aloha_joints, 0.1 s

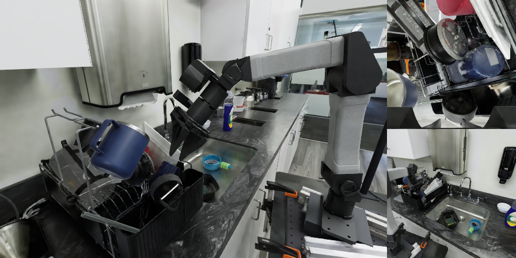R joints 25 99 87 -40 -14 60, 365 256 399, 45 48 -75, -34 -69 -64, 31. Camera 97 573 620, 53 -77 -35, -82 -57 -1
[0.434, 1.720, 1.525, -0.694, -0.249, 1.046, 0.41]

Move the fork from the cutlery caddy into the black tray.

[0.493, 1.824, 1.611, -0.676, -0.187, 1.198, 0.41]
